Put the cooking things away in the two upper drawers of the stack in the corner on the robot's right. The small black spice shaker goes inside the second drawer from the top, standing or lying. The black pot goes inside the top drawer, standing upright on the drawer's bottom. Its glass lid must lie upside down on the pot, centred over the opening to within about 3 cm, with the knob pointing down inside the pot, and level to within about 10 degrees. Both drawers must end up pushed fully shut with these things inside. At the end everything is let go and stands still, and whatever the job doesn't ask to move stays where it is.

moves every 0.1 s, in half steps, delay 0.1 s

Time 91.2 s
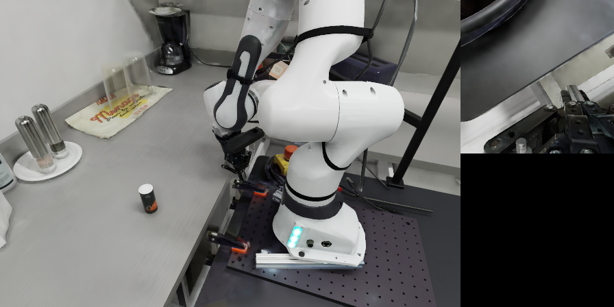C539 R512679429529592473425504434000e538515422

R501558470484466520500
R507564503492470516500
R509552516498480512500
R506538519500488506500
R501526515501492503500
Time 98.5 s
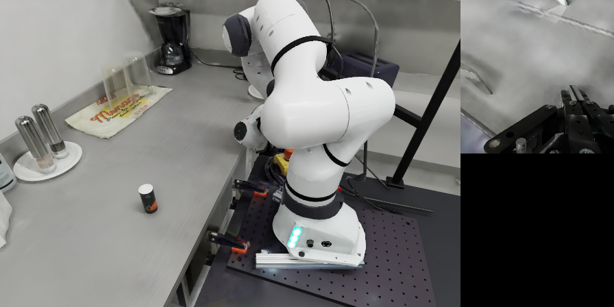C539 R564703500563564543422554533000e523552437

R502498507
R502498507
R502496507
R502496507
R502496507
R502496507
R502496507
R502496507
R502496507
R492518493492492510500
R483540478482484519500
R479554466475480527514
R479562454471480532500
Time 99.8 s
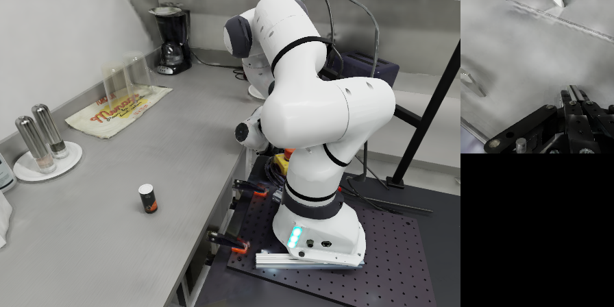C539 R563706500559567544420553527001e524553438

R482566435465480531505
R480568424463478531500
R485574404451470528500
R489580389443462527500
R505578384436456516508
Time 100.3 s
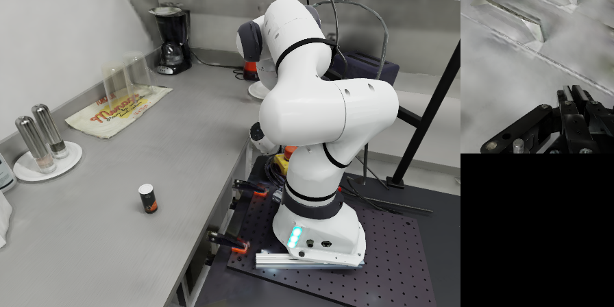C539 R563717491542583537410544504007e532558441

R522574386437452508508
R536566405443450498509
R539558421450450490500
R545548442460452482505
R549538461466452476500
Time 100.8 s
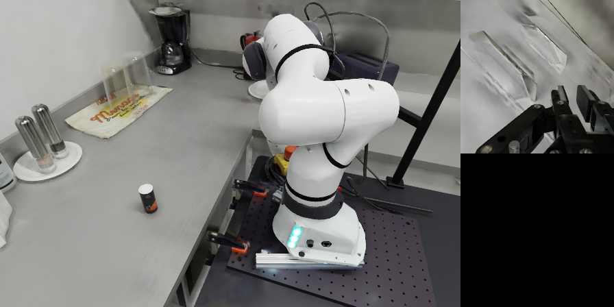C539 R574729476536591518415540465019e534569442

R555528480473452470500
R565518493478454468500
R573508511484456464500e449562476
R581500524487456461500
R577496534493462463500
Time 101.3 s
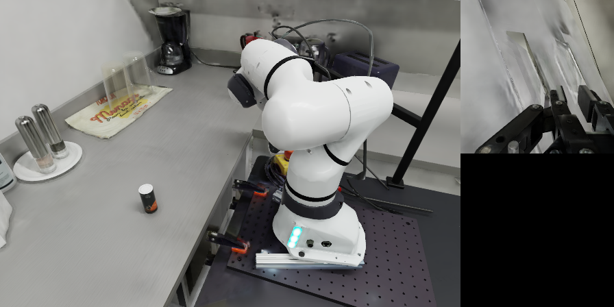C539 R587732477551584521441551437021e523583438

R571494538498468467500e504524495
R543498523499482480500e512508502
R522498504497492490500
R508500490
R502500484496504500500
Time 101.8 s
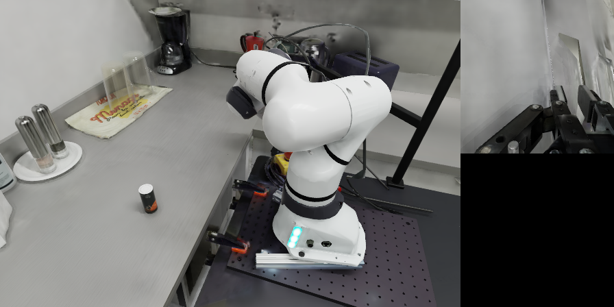C539 R598732485560574532464560429021e522589436

R499500480495504502500
R499500480495506502500
R499500480495506502500
R500498483497506503500
R497494486
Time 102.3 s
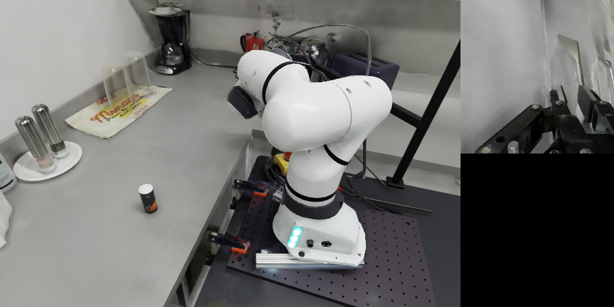C539 R598733484560574530463559428021e522589436

R495492492
R495490496
R494492498
R496496499
hold
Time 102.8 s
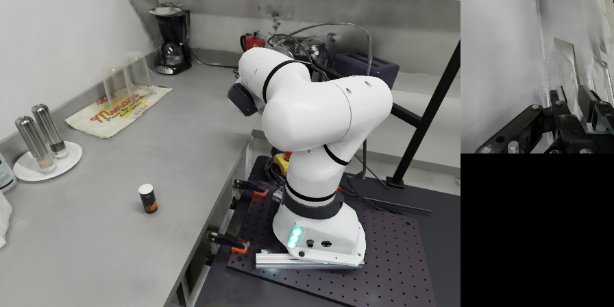C539 R598732483560574529462559429021e523588437

hold
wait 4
R501518503502498501500
R501532503
R502548505504496501500
R505558508506494502500e558524509
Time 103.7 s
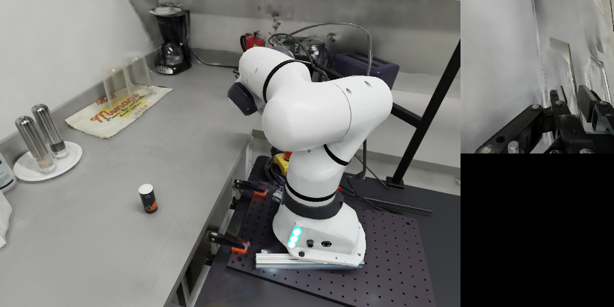C539 R597733482559575528461558428021e524587437

R508558512506494502500e567520510
R510552514506496502500
R511536517
R507526520504494501500e549508506
R504520517504494500500e537508503
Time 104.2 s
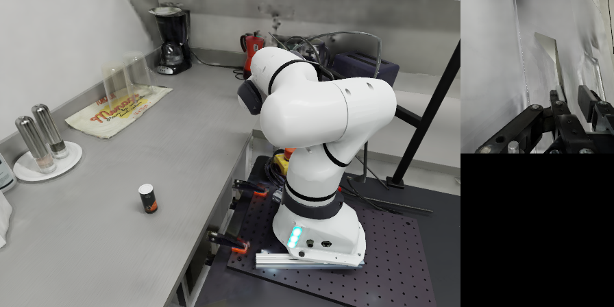C539 R598740482557577529460557428021e531590439

R504518512
R503512508
R502510505
R500508504
R500508504
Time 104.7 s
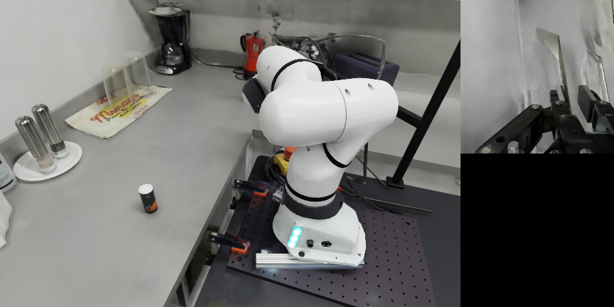C539 R598741483557577531461558428021e535590439

R500508504
R501506503
R502506501
R502504501
R502504501
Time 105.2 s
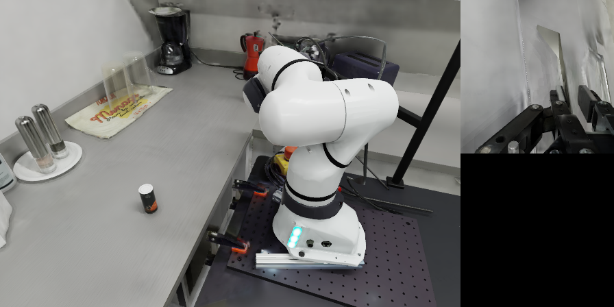C539 R598742483557576532462559429021e536590439

hold
hold
hold
hold
hold
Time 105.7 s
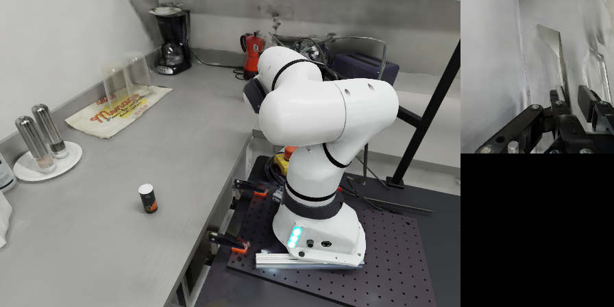C539 R598742484557576532462559429021e536590439

hold
R500502489496500500500
R498504482493500502500
R496506477492500505500
R494506472489500507500e527484508
R491506467486502508500e531480508
R490506460486502508500
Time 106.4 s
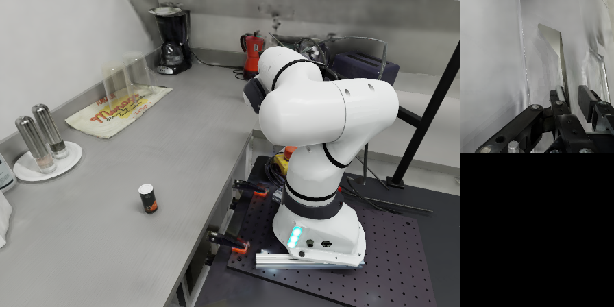C539 R598742484556576532464558427021e536590439

R486506452486504510500
R485506445484504509500
R479504436481502510500e527470508
R476504427479502511500e529466509
R475502420473502513500
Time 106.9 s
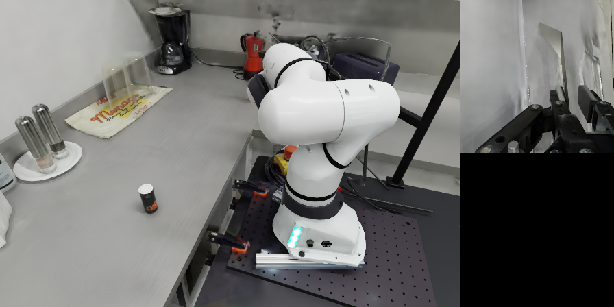C539 R598743483555578529465554423021e540588440

R473502415472502513500
R471500408467498513500
R468498404465496514500e514468508
R467496400462492516500e512468507
R466494399459490517500
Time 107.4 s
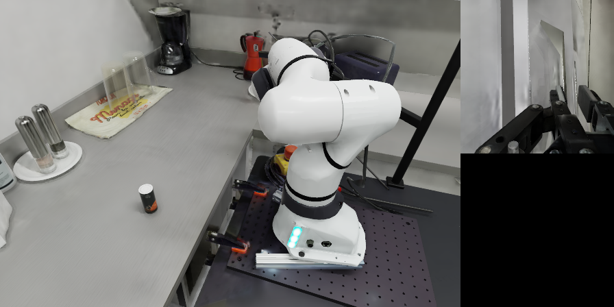C539 R595742475550584521467541415021e542585441

R466494404462488516500
R466492408462488516500
R470492416467488513500
R473490425470488512500e497484503
R475490435475488510500e499484504
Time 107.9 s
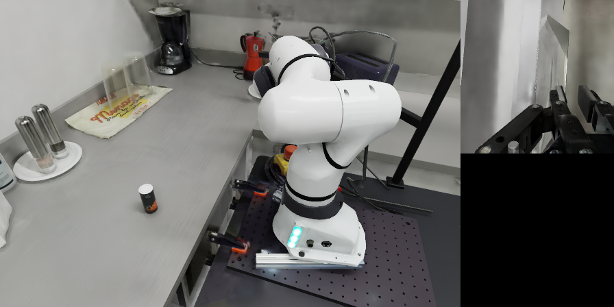C539 R592742465542590509475521405021e543583441

R478490440477490510500
R479488447481494510500
R480488452483496511500
R483488461488500508500
R483488461488502508500
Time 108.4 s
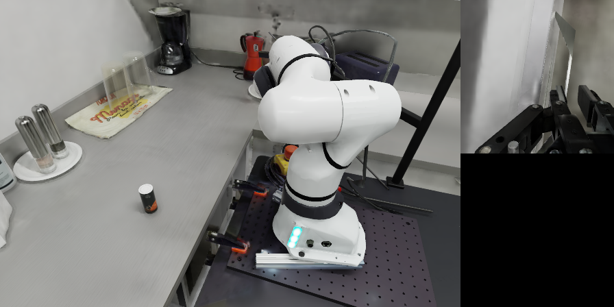C539 R590742460539592504482512402021e544583441

R484488464491504507500
R486488465492504505500
R485490466492504505500
R485490466492504505500
R486490469493504506500e497486503
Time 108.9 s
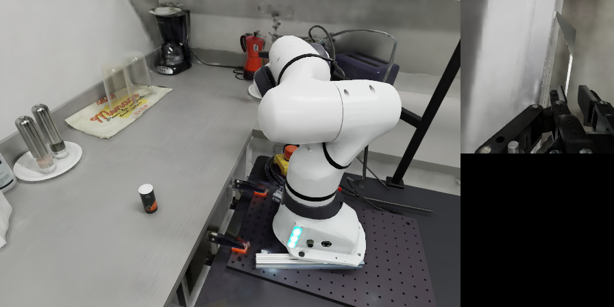C539 R590742459538592503483510402021e544583441

R488490474e497486503
R493492485
R496492494
R499492504
R502494511
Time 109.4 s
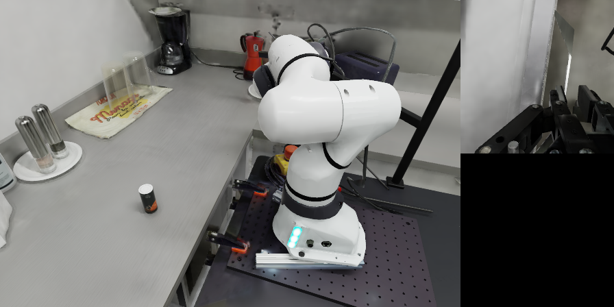C539 R588742454535594498481505402021e543582441

R504496519
R506498519
R506502519
R504504517
R505506515
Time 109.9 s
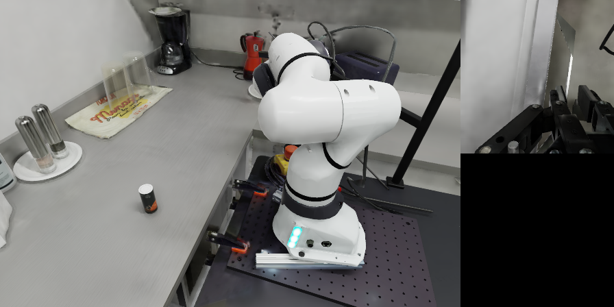C539 R588740454535594498480506402021e543581442

R505506510
R503506508
R503506508
R503506508
R504504506
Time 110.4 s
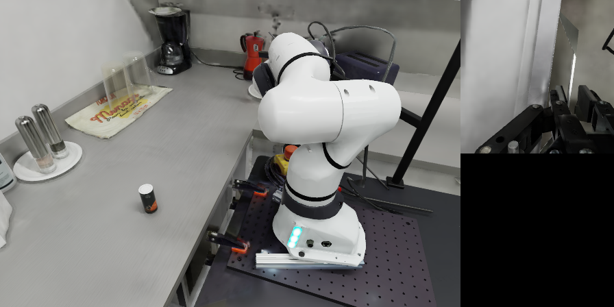C539 R588740455536593499481507402021e543581442

R504504506
R501482503503506497500e489484502
R498458499504514495500e480460503
R484444513509514493500
R472432528512514492500
R460428543514510490500
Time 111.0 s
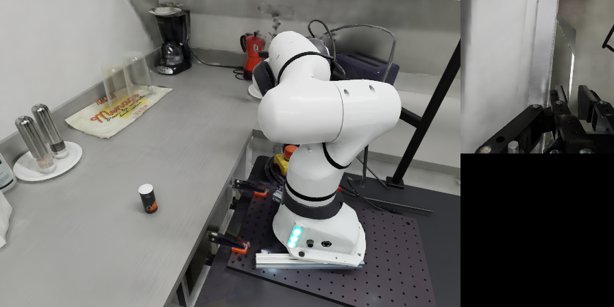C539 R587739455537593500476509403021e542579442

R452428554516508491500
R449424562518506492500
R447422566518506492500
R444414562517506494500
R441408554517508496500
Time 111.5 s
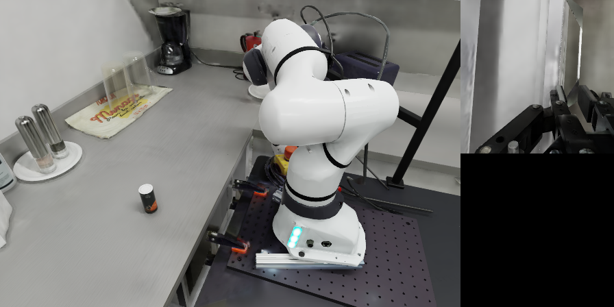C539 R579730468540591509474521406021e535570442

R434400539515510499500
R426394532517512500500
R419388523516514502500
R413384516516516504500
R410380506514518508500
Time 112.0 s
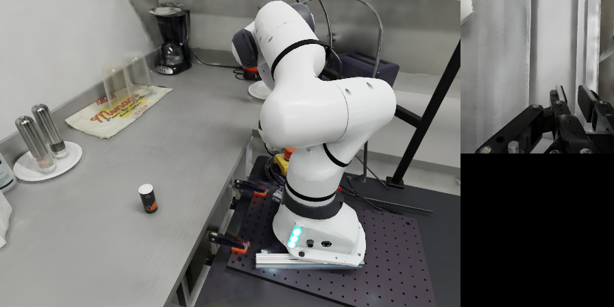C539 R566714482540590520470533410021e527556439

R413380499515520510500
R417378488515524512500
R420376480515526512500
R418376469512526513500
R415376459511528517500
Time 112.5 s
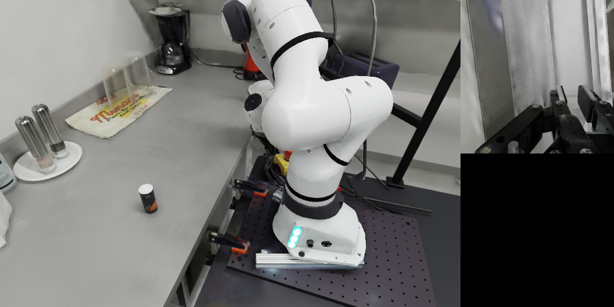C539 R549695490535589527459541419021e522538433

R409372446512528519500
R404368438510530523500
R397366429510530525500e523362400
R393366421509530527500
R389368411508526529515
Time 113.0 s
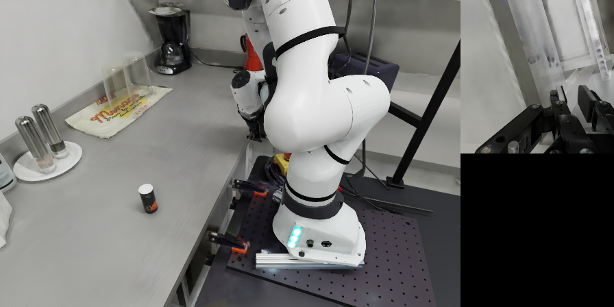C539 R532673489528591532441542431021e522519421

R385370403508524529515
R376376393506520530530
R368380386503518531521
R358392373501512530534
R352404365499506530528
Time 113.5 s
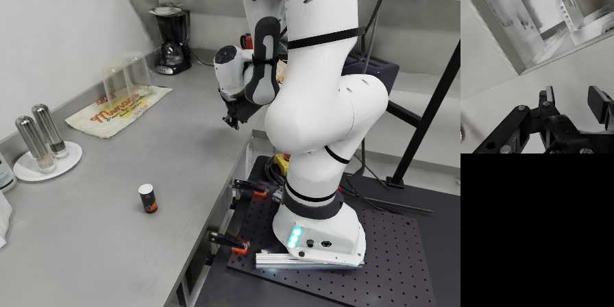C539 R508651480514592536426534442046e527501403

R350426349496500526528
R349444340493494523519
R356466327488490519511
R363482320485488516500
R376496314484486513500
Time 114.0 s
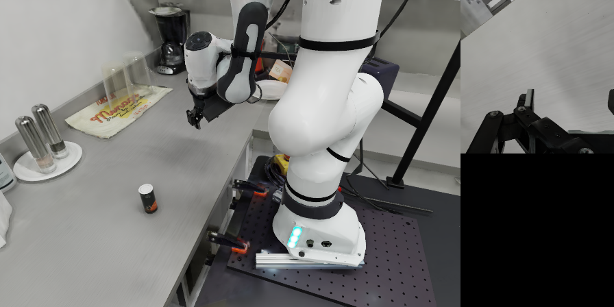C539 R477638459497593536424521439078e530493387

R386502311483484511500
R397508309484484509500
R404510309482482508500
R415512307483482506500
R421514307483482506500
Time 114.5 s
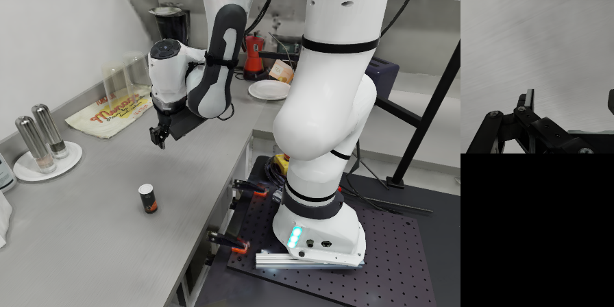C539 R452638428487595528431511429078e526491379

R437516322483484504500
R451518336481488504500
R469520366484490502500
R480520390485492501500
R496520426489496500500
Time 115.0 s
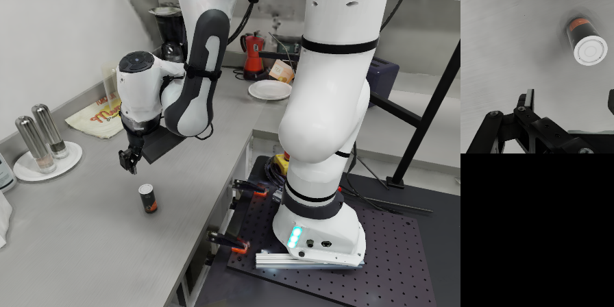C539 R438638400481596519438504421078e522491374

R504518450491498501500
R510516468491500501500
R510514474493500502500
R510514474493500502500
R510514474493500502500
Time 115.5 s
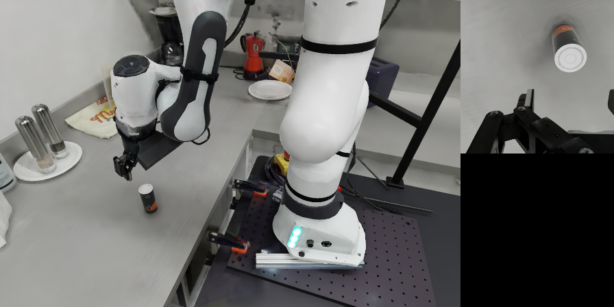C539 R437639396481597518440503420078e521492374

R509514476494500500500
R509510482
R505504491
hold
hold
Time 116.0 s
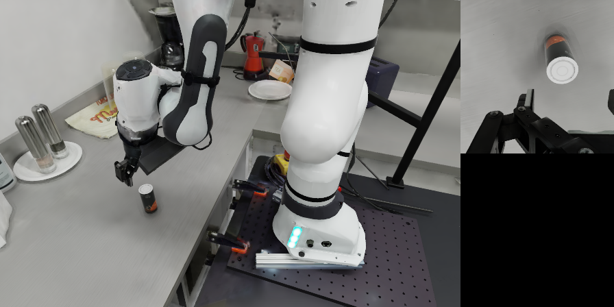C539 R438641392481597515439500421078e521492374

R499498504
R499498502
hold
hold
hold
hold
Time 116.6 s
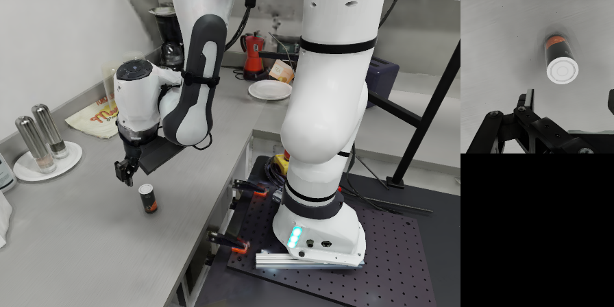C539 R438641392481597514439500421078e521492374

hold
hold
R503516503
R507536503
R509554504
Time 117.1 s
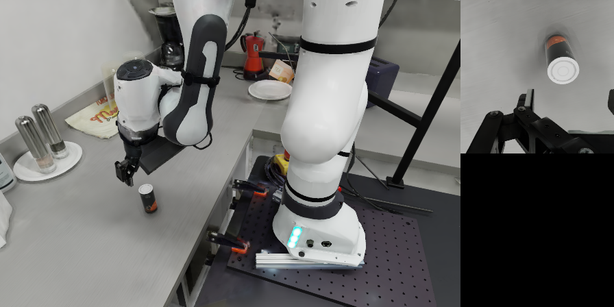C539 R439641392481597515440501420078e520492374

R506570500
R496576499
R487578499
R481568499
R479560498
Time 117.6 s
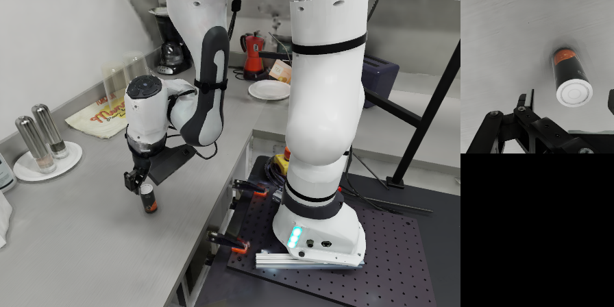C539 R441650393481597515441501419078e512496378

R481548499
R484540498
R487532499
R489526500
R489520500
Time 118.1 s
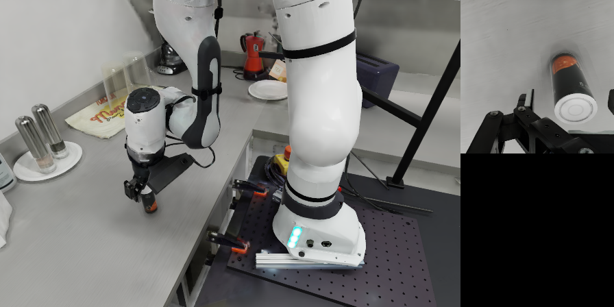C539 R440657392482597515441501419078e505501380

R491514501
R492512499499504502460
R494510500499504502460
R494508498499504502460
R496508500497504501460
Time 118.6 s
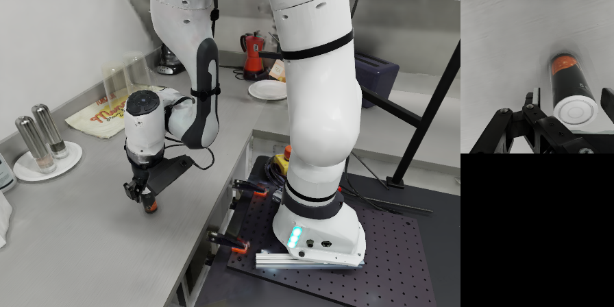C539 R439658393481597515440501420061e503502381

R496506499497502501460
R498504499499502502460
R500502500500502500460
R502502501500502500460
R502502501500500500460
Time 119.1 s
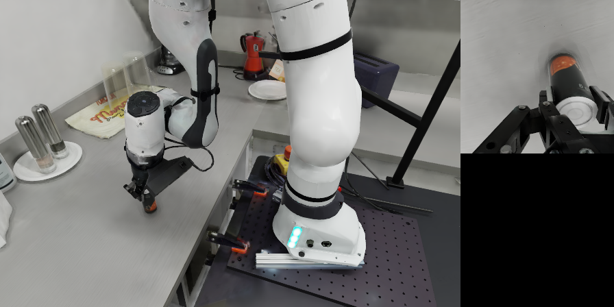C539 R438659393481597515439500420041e502502381

hold
hold
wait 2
R503492499
R503480499
R503458499
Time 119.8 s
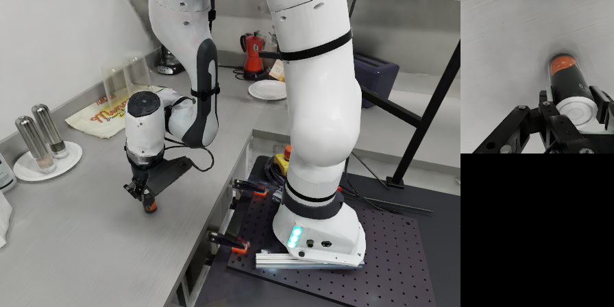C539 R438659393480597515439500421041e503502381

R503436497501498498490
R522412504
R547396518
R563394526505496498490
R571398527506496496490
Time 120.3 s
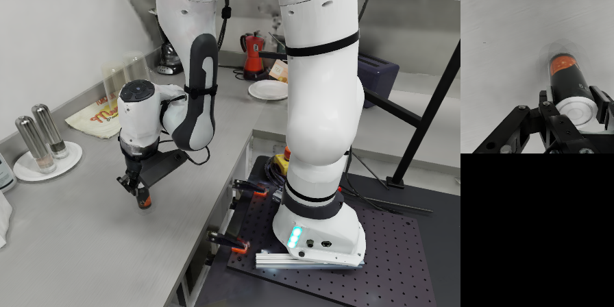C539 R436651392480597512438497421041e509498379

R569406522506496496490
R566414517506496496490
R563420515508496495490
R561426515508496495490
R553444512507496494490
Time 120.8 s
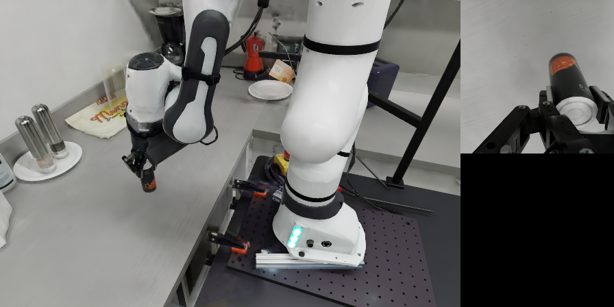C539 R441637396479597512438496422041e525490372

R543462506506496496490
R537476499504494495490
R532486499502496494490
R530490501502496494490
R528490500502496494490
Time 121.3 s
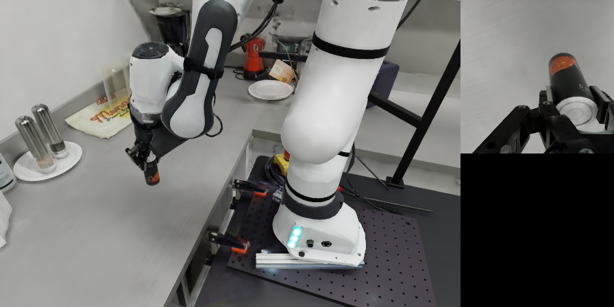C539 R444633397479597514438498421041e532488368

R523488500504496495490
R515488499
R509492499
R503496499
hold
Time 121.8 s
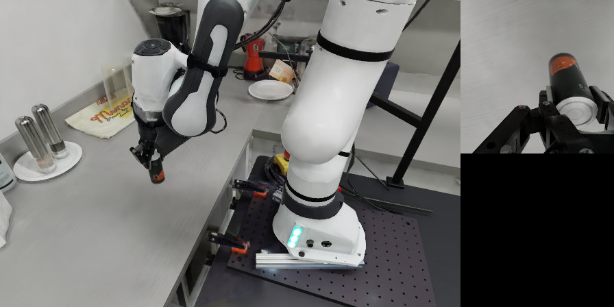C539 R448631397481597515439501420041e535488365

R497504501
R497504503
R497504503
R497504503
R497504503
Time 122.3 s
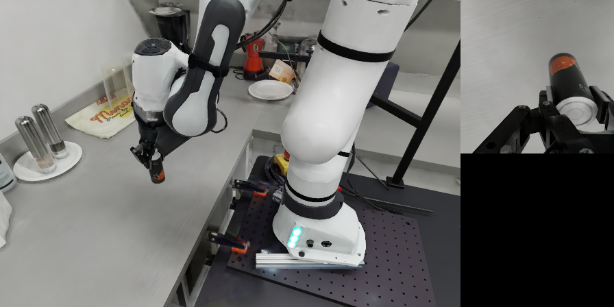C539 R448631397481597515440501420041e536488365

R496504500
R496504500
R496504500
R496502500
R493502502
R493500502
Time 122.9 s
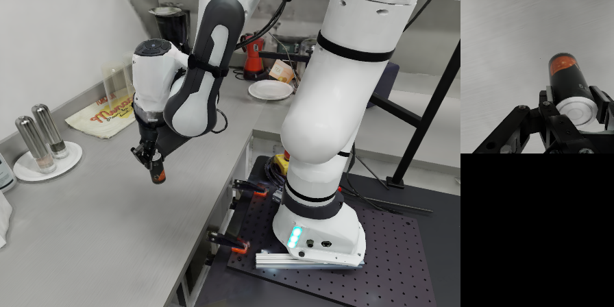C539 R448631397481597515439501420041e535488365

R496500500
hold
hold
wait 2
R502482539500510506490
R504466579498522510490
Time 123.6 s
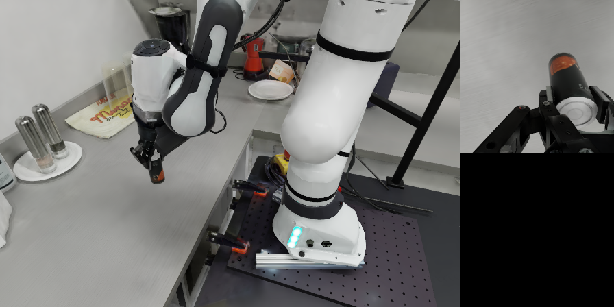C539 R447632397481597515439501421041e535488366

R517448630499538515490
R527434664499546519490
R552438678497552518490
R571448679494554517490
R590466669492556516490
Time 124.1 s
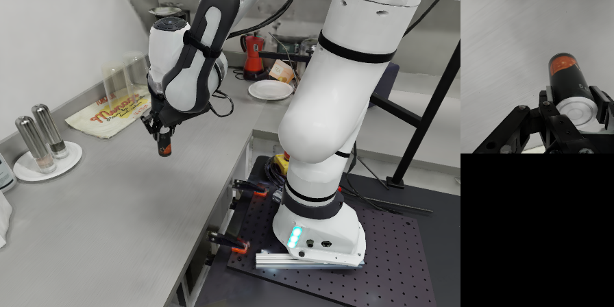C539 R452624424478596519421494439041e539487368

R603480661488556515490
R617492649489556513490
R622500645489556513490
R632514636489556511490
R638524632490556509490
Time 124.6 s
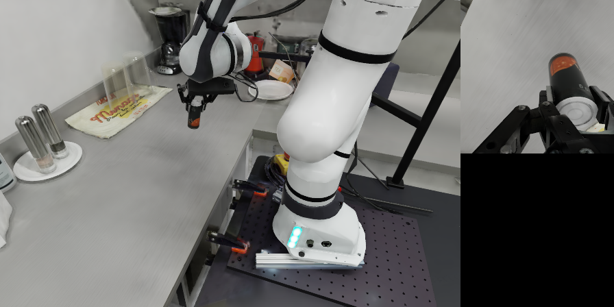C539 R473620455477595522405483473041e542488373

R651544622493554506490
R658558614494554504490
R664578597497552497490
R667592585497550490490
R660608567498546484490
